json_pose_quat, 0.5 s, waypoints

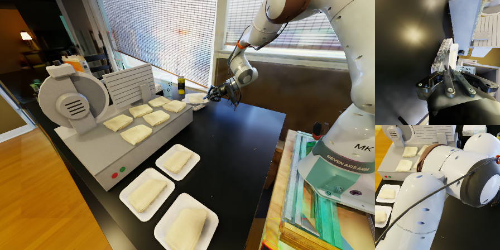R 627 -264 56, 71 52 -48, 39 27 88, 8. Camera 198 494 473, 50 -63 -59, -80 -60 -4
{"arm": {"position": [0.627, -0.264, 0.056], "rotation": [0.229, 0.391, 0.765, 0.458], "gripper": 0.008}}

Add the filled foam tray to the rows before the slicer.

{"arm": {"position": [0.627, -0.264, 0.073], "rotation": [0.257, 0.372, 0.731, 0.510]}}
